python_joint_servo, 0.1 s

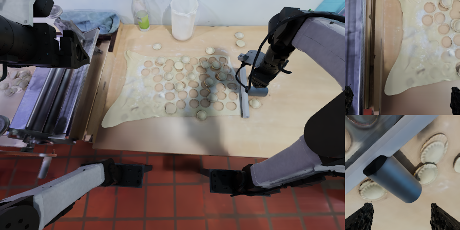R joints -6 107 86 -60 15 -54, 374 -314 99, 10 -27 -96, 72 -65 26, 55. L joints 12 76 99 -85 6 9, 270 270 310, 47 0 -88, 1 -100 1, 94. Camera 54 3 553, 34 4 -94, 5 -100 -3
right.servo_j([-0.104, 1.876, 1.498, -1.056, 0.267, -0.950])
right.gripper.move(0.055)
left.servo_j([0.202, 1.331, 1.732, -1.485, 0.102, 0.163])
left.gripper.move(0.094)

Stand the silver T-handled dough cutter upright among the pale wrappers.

right.servo_j([-0.096, 1.960, 1.564, -1.116, 0.338, -1.261])
right.gripper.move(0.065)
